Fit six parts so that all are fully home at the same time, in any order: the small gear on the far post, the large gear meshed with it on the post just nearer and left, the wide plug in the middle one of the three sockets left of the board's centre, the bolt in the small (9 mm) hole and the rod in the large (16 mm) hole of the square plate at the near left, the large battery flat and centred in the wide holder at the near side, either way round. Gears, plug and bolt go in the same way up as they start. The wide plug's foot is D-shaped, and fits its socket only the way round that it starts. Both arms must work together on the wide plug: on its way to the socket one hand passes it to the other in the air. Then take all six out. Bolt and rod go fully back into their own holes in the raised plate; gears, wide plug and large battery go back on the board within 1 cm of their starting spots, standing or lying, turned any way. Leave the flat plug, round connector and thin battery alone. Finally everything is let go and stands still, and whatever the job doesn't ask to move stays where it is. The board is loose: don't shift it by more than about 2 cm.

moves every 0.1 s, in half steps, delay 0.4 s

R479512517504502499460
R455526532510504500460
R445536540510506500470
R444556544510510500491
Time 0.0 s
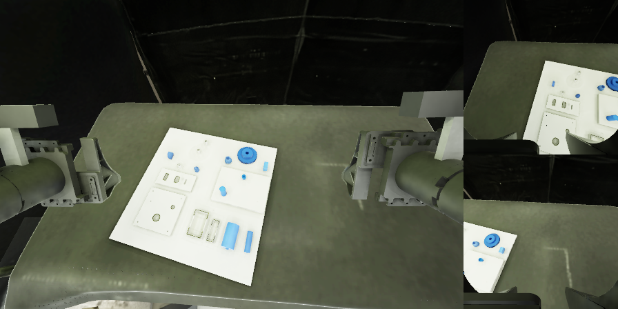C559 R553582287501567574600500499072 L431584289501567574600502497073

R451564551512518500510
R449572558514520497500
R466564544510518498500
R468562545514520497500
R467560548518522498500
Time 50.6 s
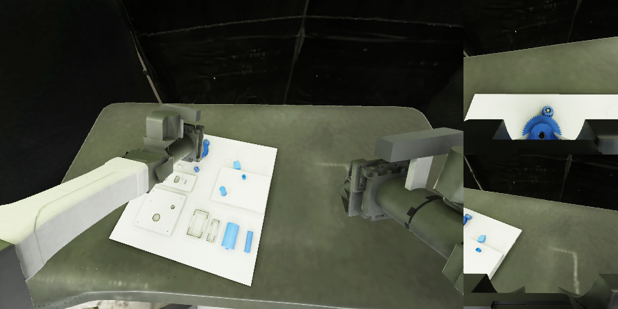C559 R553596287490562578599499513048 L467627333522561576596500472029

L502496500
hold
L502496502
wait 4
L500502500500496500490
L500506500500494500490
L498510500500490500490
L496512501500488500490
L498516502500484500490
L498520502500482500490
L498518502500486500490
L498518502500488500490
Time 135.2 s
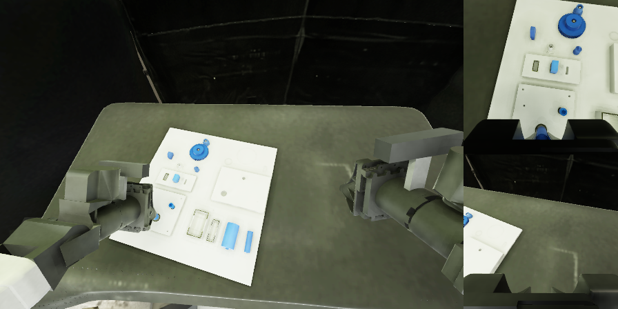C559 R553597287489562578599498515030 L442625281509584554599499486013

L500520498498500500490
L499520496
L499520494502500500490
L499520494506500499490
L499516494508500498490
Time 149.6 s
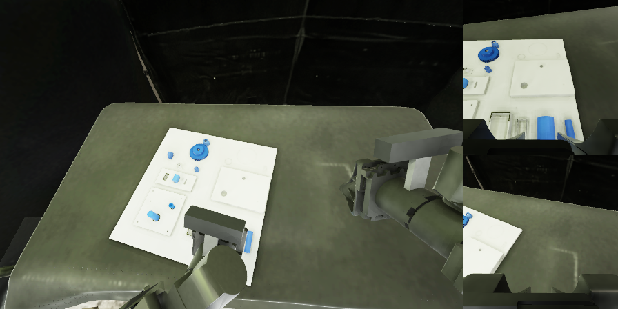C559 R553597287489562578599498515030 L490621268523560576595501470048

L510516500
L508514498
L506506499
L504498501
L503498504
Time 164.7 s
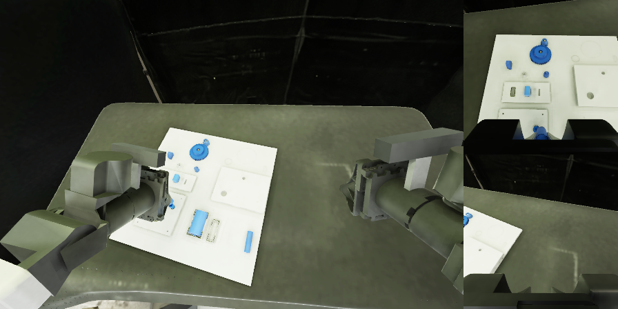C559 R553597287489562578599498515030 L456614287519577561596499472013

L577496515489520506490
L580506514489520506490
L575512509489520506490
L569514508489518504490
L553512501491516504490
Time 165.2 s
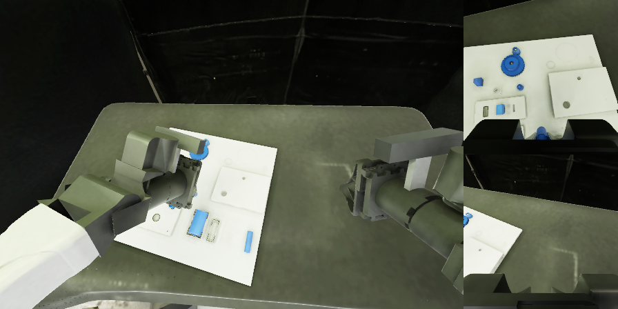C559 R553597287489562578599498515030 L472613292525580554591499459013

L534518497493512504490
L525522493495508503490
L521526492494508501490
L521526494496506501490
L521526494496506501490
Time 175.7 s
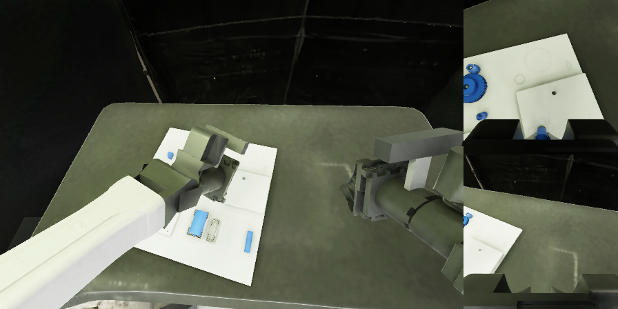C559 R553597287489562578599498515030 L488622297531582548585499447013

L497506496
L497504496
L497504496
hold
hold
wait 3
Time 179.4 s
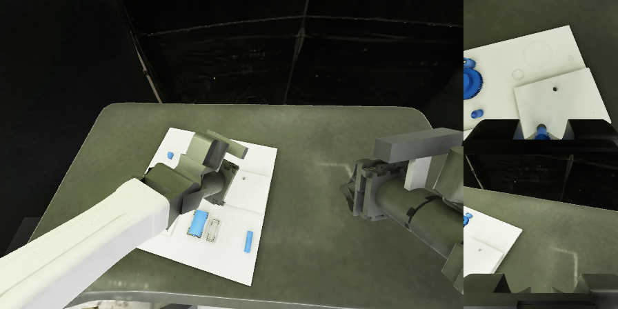C559 R553597287489562578599498515030 L488626296530583547585499447013

L498486498507500494490
L498486500505500497490
L498486500
L498486500
L498486500
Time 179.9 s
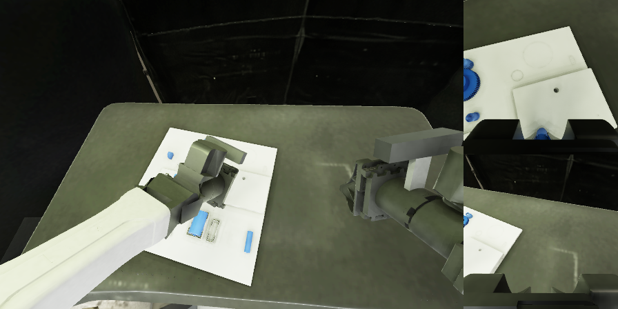C559 R553597287489562578599498515030 L488629296533580550585499447013

L498486500
L498486500
L498486500
L498486500
L500488500
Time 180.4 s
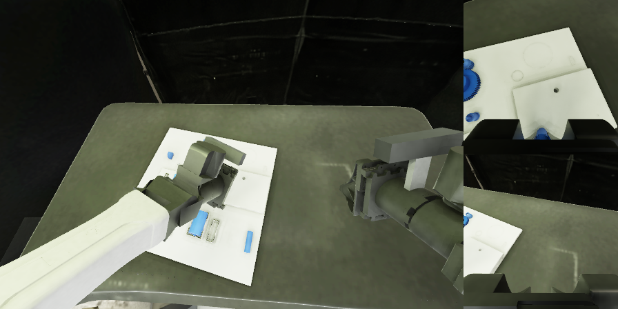C559 R553597287489562578599498515030 L488629296533579551585499447013

L498492500
L498496498
hold
hold
hold
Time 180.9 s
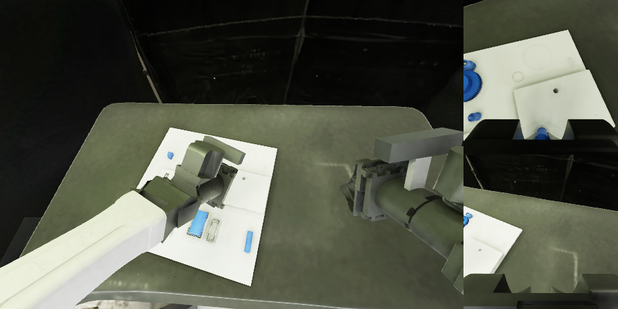C559 R553597287489562578599498515030 L488627296534579552585499447013

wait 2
L500508498502500498490
L500514498505500497490
L500514500505498497490
L500512502
L500510502
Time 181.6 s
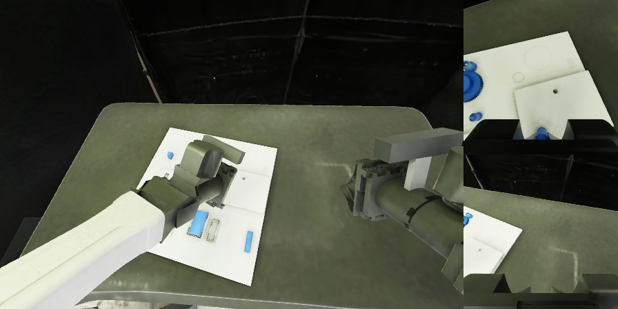C559 R553597287489562578599498515030 L487627296534578552585499447013

L500508500
L500508500
L500508502
L500508502
L500506502
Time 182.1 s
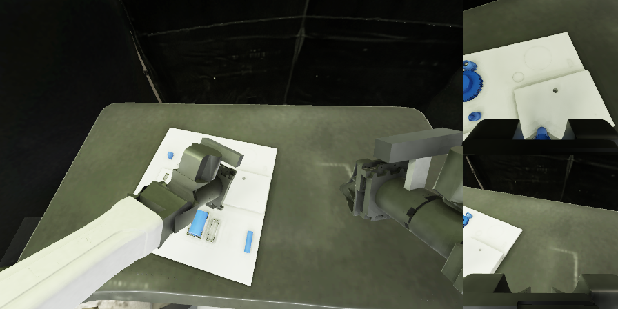C559 R553597287489562578599498515030 L487627296535577554584499446013

L500506502
L500506500
L500506502
L500504502
L500504500
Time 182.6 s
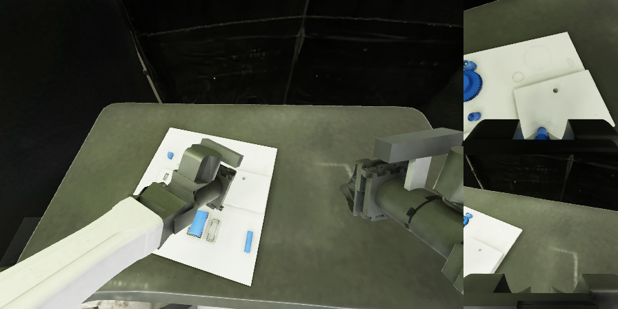C559 R553597287489562578599498515030 L487628296535576554584499446013

hold
L500504502
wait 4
L500504500500502500519
L500504500500500500519
L500502500500502500518
hold
hold
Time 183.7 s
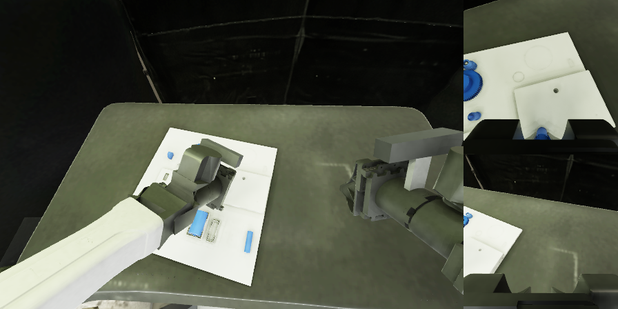C559 R553597287489562578599498515030 L487628296535576554585498447014

hold
L502460498
L502420498
L502406498
L502394498
L475398487505498497500
L448406474505494497500
L422428469509488496500
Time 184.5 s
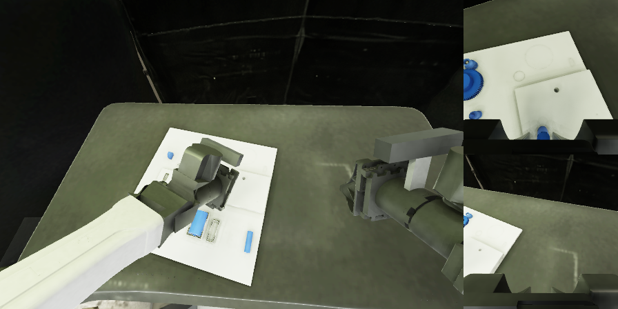C559 R553597287489562578599498515030 L487628296534577554585499447032

L407454464511484496500
L412482461509484496500
L419494472515482495495
L423488485523482491495
L433480491527482490500
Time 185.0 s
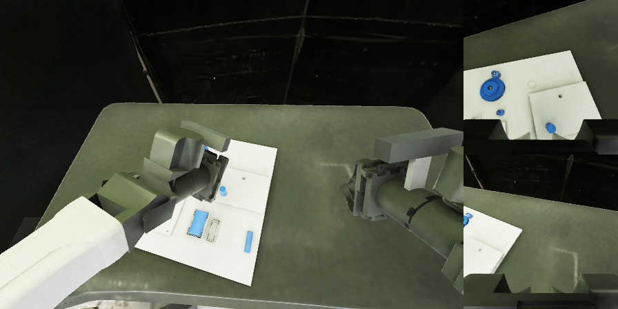C559 R553597287489562578599498515030 L481612296534573560588499452032

L434480499531482490500
L437486503532482489500
L439494502529482492500
L458504506525488493500
L480504514523494493500
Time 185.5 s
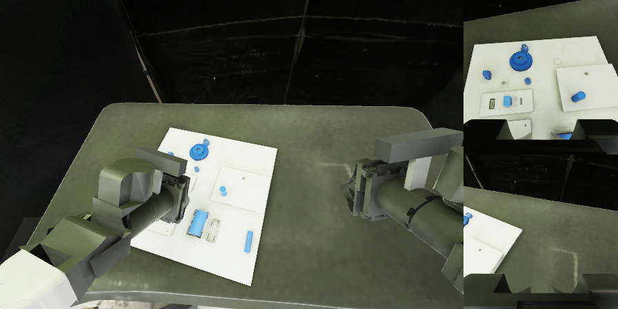C559 R553597287489562578599498515030 L464617288527572564593499463026

L493502516521496494500
L495498517519498494500
L497496517516498497500
L499498515512500498500
L500504512508500498500
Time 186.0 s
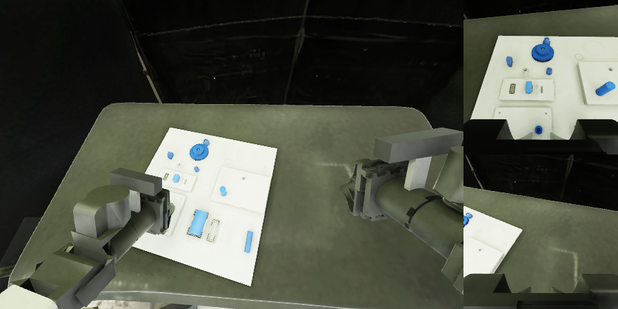C559 R553597287489562578599498515030 L453624286521564574596499473026

L500508508506500499500
L499510506
L499508504
L499504506
L499498506
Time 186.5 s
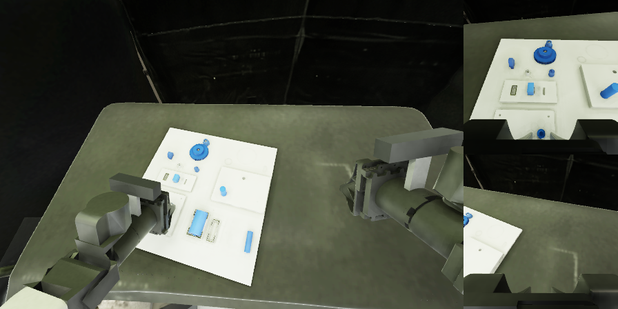C559 R553597287489562578599498515030 L452627287521560577597499474026

L499494506
L499492504
L498494502
L500496500
hold
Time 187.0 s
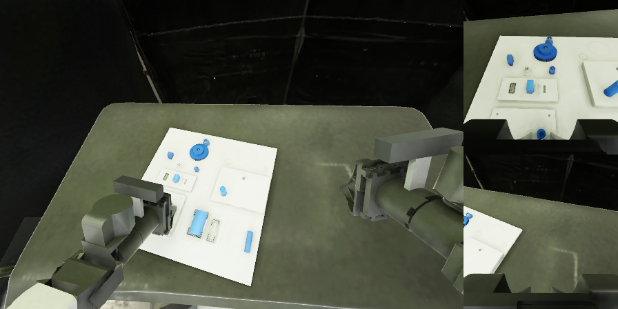C559 R553597287489562578599498515030 L452629287521559578597499474026

L502496500
L500494500
L500494500
L502494500
L502494500
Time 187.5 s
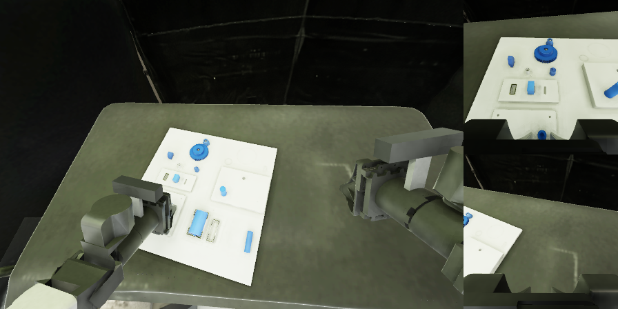C559 R553597287489562578599498515030 L452629288521558578597499474026

L500494500
L500496500
L500496500
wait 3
L500502500500500500473
L502502500500500500473
L500502500500500500486
L500502500500500500491
L500502500500500500491
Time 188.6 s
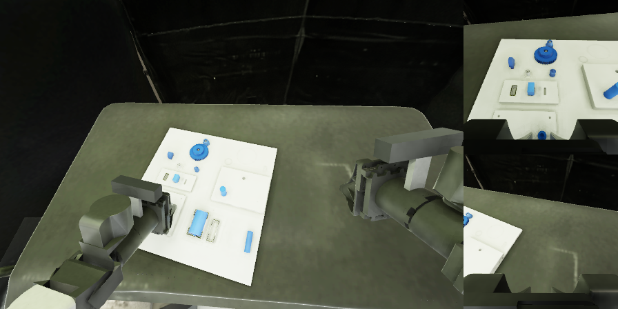C559 R553597287489562578599498515030 L452628288521558579597500474020

L502502500500500500491
L502480500
L502460500
L502454498
L502456500
L529450510494498501491
L557440519490494502491
L577440527490488502491
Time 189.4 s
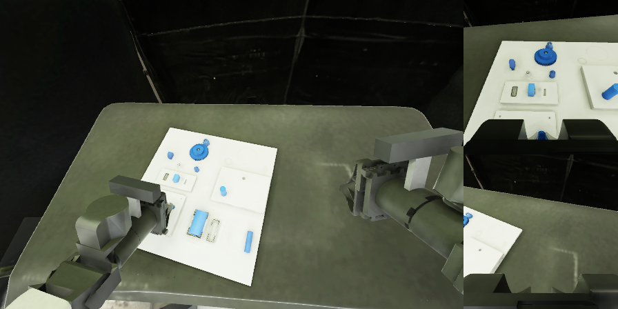C559 R553597287489562578599498515030 L452626288522557580597500474009

L583460528488484502491
L572492522481476506491
L538514508479476508491
L541512512482474510491
L548504517486472509491
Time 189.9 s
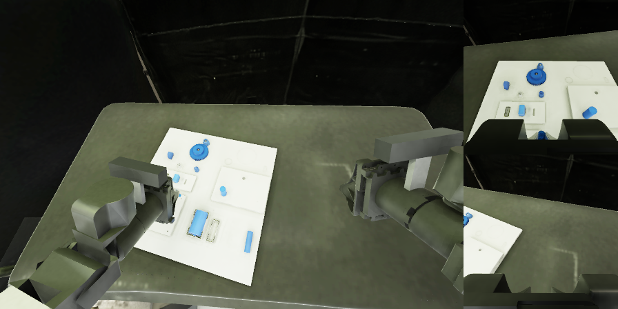C559 R553597287489562578599498515030 L462612293523553581596500473009

L571500526486470509491
L553500518489476506491
L548506517489474508491
L546512515486472509491
L566514523486472511491
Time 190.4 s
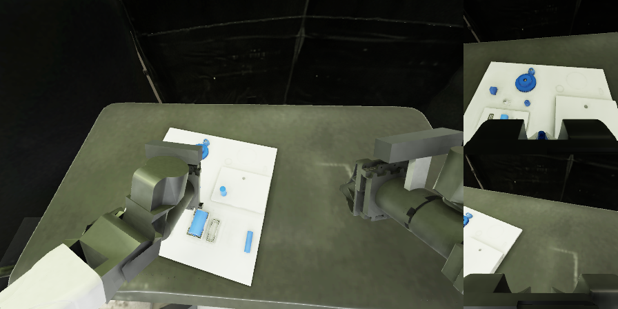C559 R553597287489562578599498515030 L475611297513560579598502483009

L555514511487480509491
L551520508487480509491
L547526509488478511491
L557530517490478510491
L553532508490482510491
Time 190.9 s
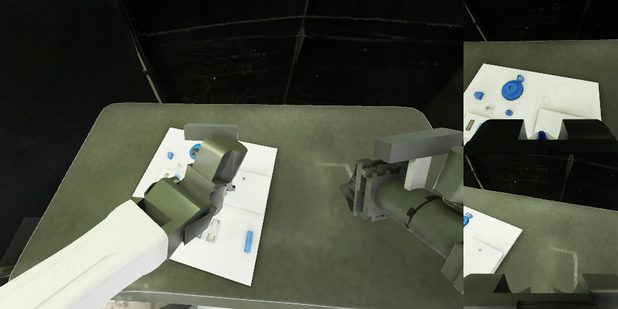C559 R553597287489562578599498515030 L489610304503562578600503494009

L530540496490486510491
L511542492492488510491
L502544491493492507491
L505542495495494507491
L509540496495496505491
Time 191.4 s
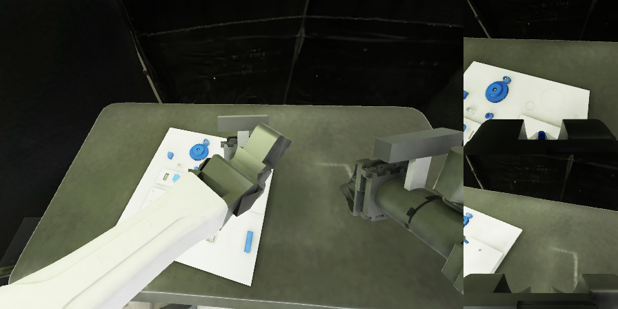C559 R553597287489562578599498515030 L500613309494565576600505503009

L511542496495496505491
L513542495497496505491
L514540497497496505491
L516538497
L516532499
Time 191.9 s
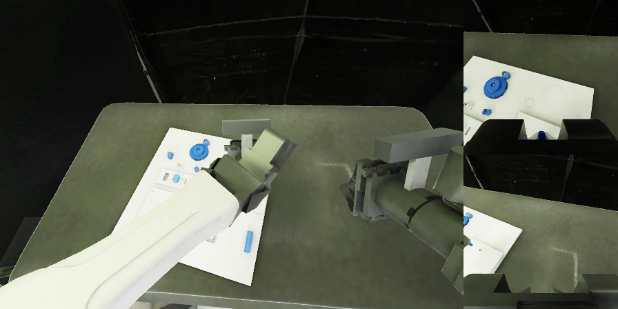C559 R553597287489562578599498515030 L500617308491566574600508506009

L516526499
L514520499
L514518499
L514518499
L514514499
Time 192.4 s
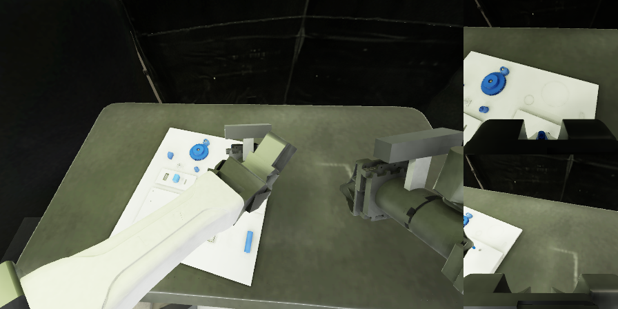C559 R553597287489562578599498515030 L500621308489568573599509506009

L513506502
L507494507
L504488509
L504490507
L501496504
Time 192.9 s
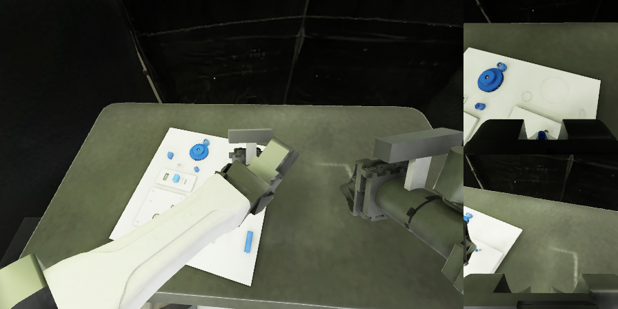C559 R553597287489562578599498515030 L501624307487568572599511507009

hold
hold
hold
L498502500
L498506500502500500491
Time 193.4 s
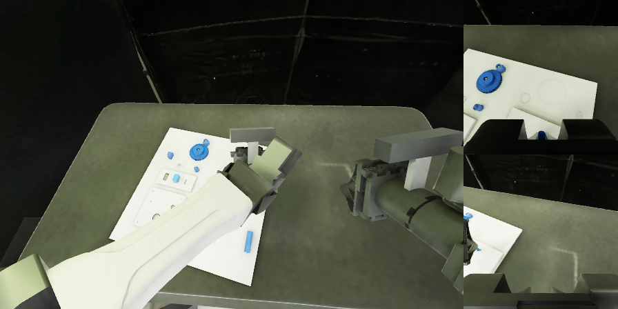C559 R553597287489562578599498515030 L502623308488567573599510507009

L498508500
L498510498
L495514495
L493518493
L492520491
L490522490495500505491
L490524490495500505491
L489526488495500505491
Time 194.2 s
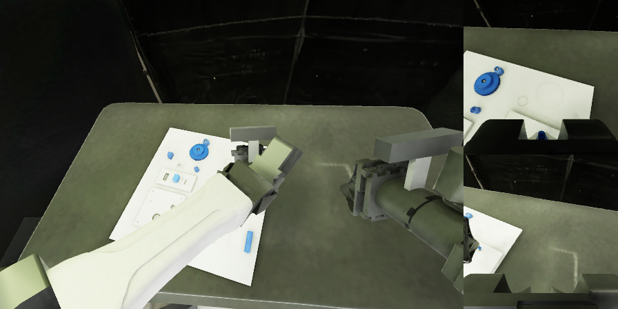C559 R553597287489562578599498515030 L503622309489566575599508508009

L490526490495500505491
L490526490495500505491
L490528490495500505491
L490526490495500505491
L490526492496500503491
L490524492500500502491
L489526488504500499491
